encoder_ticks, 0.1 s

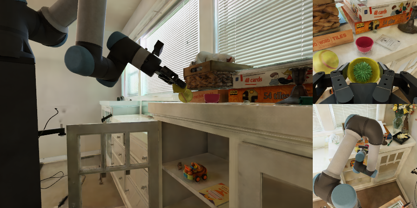R joints -238 -27 125 -242 -75 -10, 476 -380 71, 63 -52 -57, -64 -77 0, 53. Camera 23 -746 21, 67 74 -3, 74 -67 -2
-654,1744,3467,-702,1191,1929,53

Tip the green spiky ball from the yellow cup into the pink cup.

-654,1744,3467,-702,1190,1929,14
